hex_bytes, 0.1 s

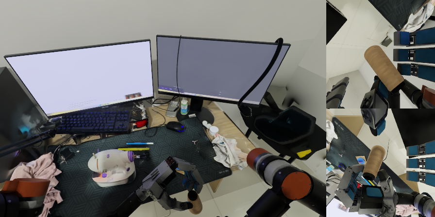R 130 595 114, -13 60 79, 95 -15 28, 73, tips -99 -54 143, -121 -142 145, -93 -159 142, -67 -177 139. L 92 570 194, 72 54 -44, 51 2 86, 24, tips -99 65 136, -98 113 134, -62 112 121, -34 124 113. Base. Camera 743, -1 66 75, 100 1 0

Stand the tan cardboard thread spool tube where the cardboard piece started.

80080080080080080079F8008008008008008008008008008008008007FB808804800800800D83800800800800800800800800800800800800800800800
